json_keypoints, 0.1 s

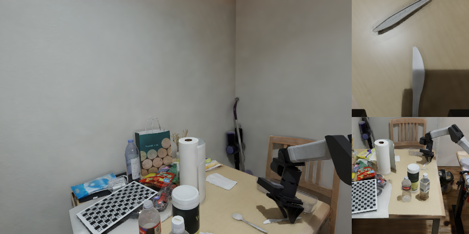R 391 -260 14, 9 29 -95, 88 -47 -6, 30. Camera 156 441 518, 80 -58 -14, -59 -80 -4
{"arm": {"points": [380.2, -294.0, 128.8, 369.0, -247.9, 15.8, 412.7, -271.2, 12.9]}}

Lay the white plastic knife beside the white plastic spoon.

{"arm": {"points": [383.7, -292.6, 123.0, 376.3, -248.6, 8.9, 420.1, -272.0, 7.9]}}
